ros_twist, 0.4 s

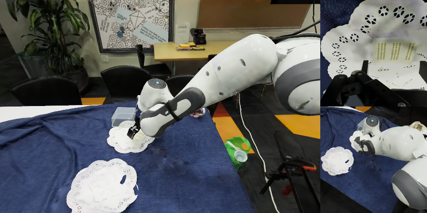R 815 -160 25, 38 -9 -92, 25 97 1, 79. Camera 507 347 588, 27 -78 -57, -95 -32 -1

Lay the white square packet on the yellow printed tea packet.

twist: {linear: {x: -0.098, y: 0.017, z: 0.172}, angular: {x: 0.00, y: -0.01, z: 0.00}}
gripper: {position: 0.088}
